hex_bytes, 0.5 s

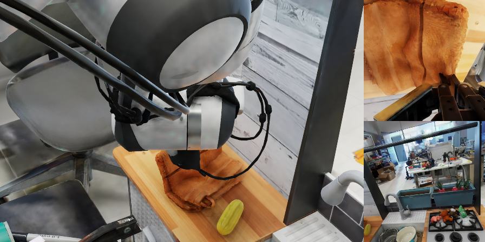R 18 607 797, -1 88 48, -68 -36 64, 9. Camera 706, 0 58 82, 100 0 0

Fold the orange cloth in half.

8047F77FB800800800FFF
